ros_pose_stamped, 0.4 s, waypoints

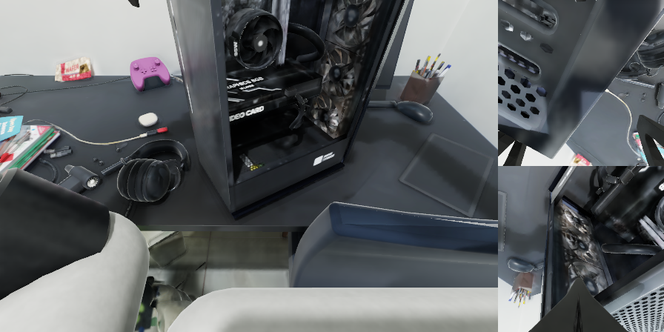R 490 -125 433, 30 1 -95, 36 92 12, 0. L 540 211 416, 25 -10 -96, -79 55 -26, 90. Base. Camera 65 62 491, 70 0 -72, 0 -100 0
right_pose: {position: {x: 0.4898, y: -0.1250, z: 0.4325}, orientation: {x: 0.192, y: 0.969, z: 0.035, w: 0.149}}
right_gripper: {position: 0.0000}
left_pose: {position: {x: 0.5396, y: 0.2110, z: 0.4155}, orientation: {x: -0.465, y: 0.875, z: -0.103, w: 0.091}}
left_gripper: {position: 0.0900}
base: {forward: 0.0000, left: 0.0000, turn_left: 0.000}

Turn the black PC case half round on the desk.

right_pose: {position: {x: 0.5039, y: -0.1323, z: 0.4315}, orientation: {x: 0.257, y: 0.956, z: 0.034, w: 0.138}}
left_pose: {position: {x: 0.5143, y: 0.2096, z: 0.4139}, orientation: {x: -0.463, y: 0.873, z: -0.132, w: 0.080}}
left_gripper: {position: 0.0896}
base: {forward: -0.0002, left: 0.0001, turn_left: 0.001}
